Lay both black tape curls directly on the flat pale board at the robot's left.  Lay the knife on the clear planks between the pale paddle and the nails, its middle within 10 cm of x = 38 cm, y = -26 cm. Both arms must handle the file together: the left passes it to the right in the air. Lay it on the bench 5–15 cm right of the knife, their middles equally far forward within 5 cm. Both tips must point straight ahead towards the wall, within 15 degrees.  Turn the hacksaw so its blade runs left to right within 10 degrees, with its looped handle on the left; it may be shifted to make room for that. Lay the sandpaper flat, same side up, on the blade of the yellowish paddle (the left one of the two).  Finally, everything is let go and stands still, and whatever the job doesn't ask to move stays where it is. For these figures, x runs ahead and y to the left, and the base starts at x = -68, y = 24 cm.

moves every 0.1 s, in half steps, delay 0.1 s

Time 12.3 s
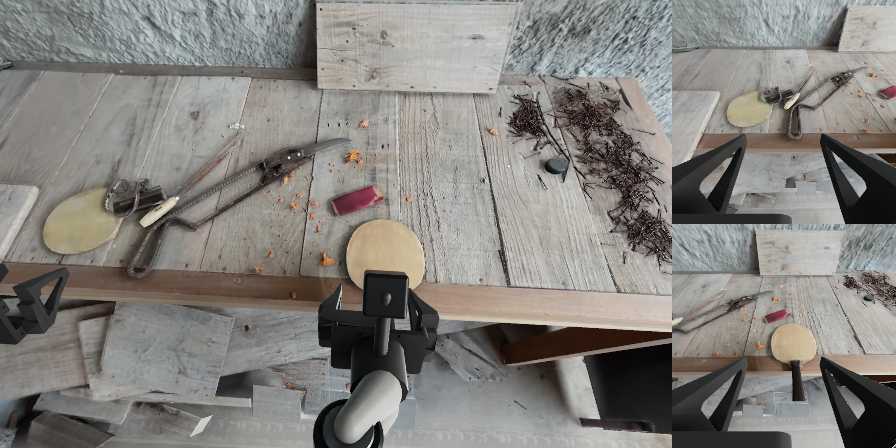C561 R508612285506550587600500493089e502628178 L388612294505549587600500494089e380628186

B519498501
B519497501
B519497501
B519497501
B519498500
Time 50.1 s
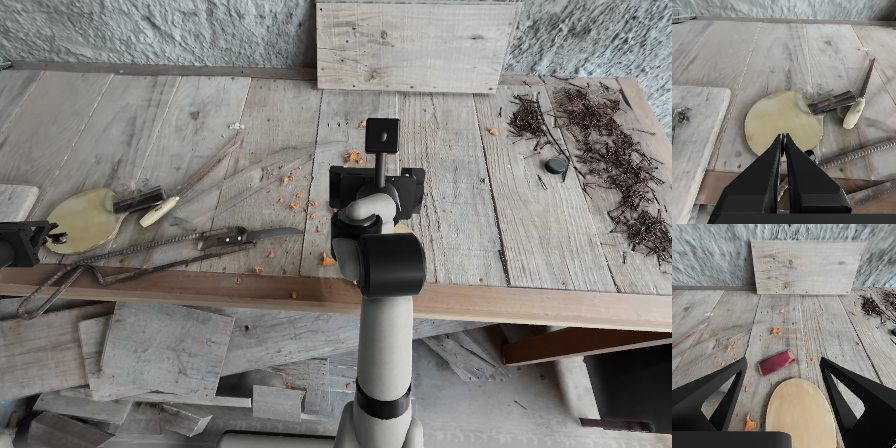C561 R511612335504550587600500495089e506628228 L359636325501559581600500499006e375641217

L419502480498488502494
L451504488498494502494
L455504488500494500494
L443504483500492500494
L421504476498488500494e469490482
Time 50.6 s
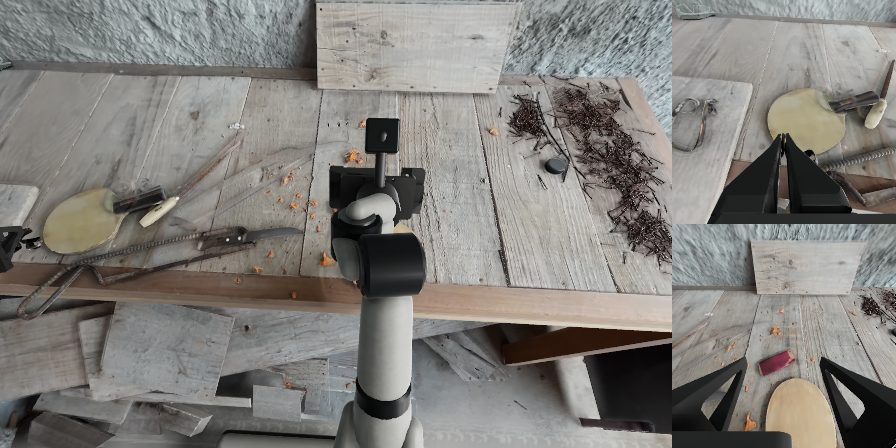C561 R511612335504550587600500495089e506628228 L345636322495559581600500506006e371640215

L453504486498494500494e473490487
L447502487498490502494
L437502481498488502494
L419500476498486502494
L449498487500492502494
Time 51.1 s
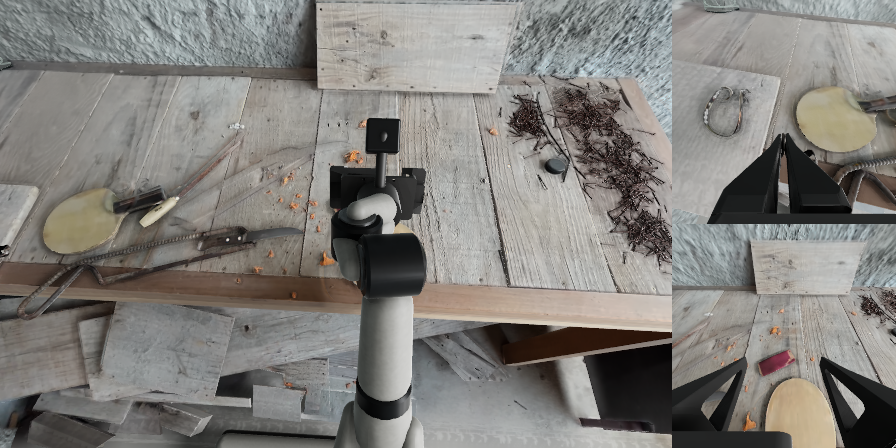C561 R511612335504550587600500495089e506628228 L331636317488560579599499515006e367639213

L453502486500494502494
L441502483500492502494
L423504474498488500494
L451502484498492500495
L463510490498494502495
